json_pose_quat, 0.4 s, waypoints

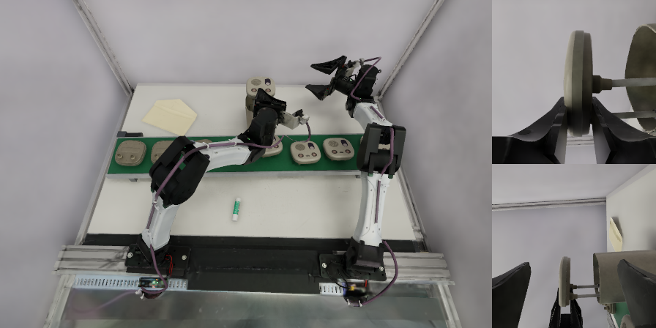R 637 -193 196, 61 79 -2, -4 0 -100, 88. L 505 -5 225, 99 -14 -5, -5 1 -100, 24. Camera -124 11 844, 50 3 -87, 5 -100 -1
{"right": {"position": [0.637, -0.193, 0.196], "rotation": [0.665, -0.673, 0.240, -0.217], "gripper": 0.088}, "left": {"position": [0.505, -0.005, 0.225], "rotation": [0.455, -0.474, 0.547, -0.520], "gripper": 0.024}}

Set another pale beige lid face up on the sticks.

{"right": {"position": [0.637, -0.193, 0.195], "rotation": [0.665, -0.674, 0.241, -0.216]}, "left": {"position": [0.504, -0.005, 0.210], "rotation": [0.454, -0.475, 0.547, -0.519], "gripper": 0.012}}
